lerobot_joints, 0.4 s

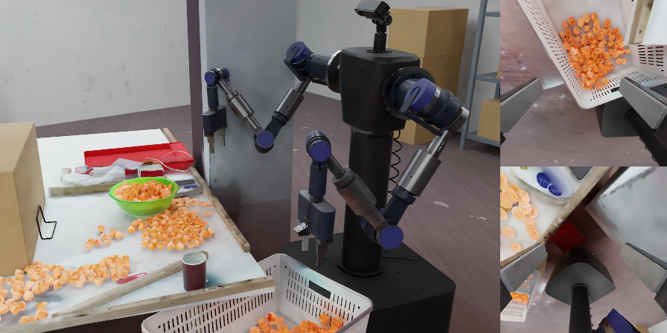R joints 134 -93 -46 -109 -48 138 -9, 411 -487 210, -7 0 -100, -71 -70 5, 90. L joints 58 82 -91 -109 -12 140 -20, 419 463 179, 2 -1 -100, -1 -100 1, 90. Camera 1027 1612 913, -32 -88 -34, -94 34 0
{"right_j1.pos": 134.4, "right_j2.pos": -92.7, "right_j3.pos": -46.2, "right_j4.pos": -109.5, "right_j5.pos": -47.8, "right_j6.pos": 137.8, "right_j7.pos": -9.1, "right_grip.pos": 100, "left_j1.pos": 57.5, "left_j2.pos": 82.4, "left_j3.pos": -91.0, "left_j4.pos": -109.4, "left_j5.pos": -12.3, "left_j6.pos": 140.0, "left_j7.pos": -20.1, "left_grip.pos": 100}

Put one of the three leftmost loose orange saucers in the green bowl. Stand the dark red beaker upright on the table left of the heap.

{"right_j1.pos": 134.4, "right_j2.pos": -96.1, "right_j3.pos": -47.8, "right_j4.pos": -106.9, "right_j5.pos": -46.6, "right_j6.pos": 134.6, "right_j7.pos": -6.8, "right_grip.pos": 89, "left_j1.pos": 54.8, "left_j2.pos": 83.4, "left_j3.pos": -88.4, "left_j4.pos": -105.3, "left_j5.pos": -11.8, "left_j6.pos": 136.9, "left_j7.pos": -20.6, "left_grip.pos": 100}
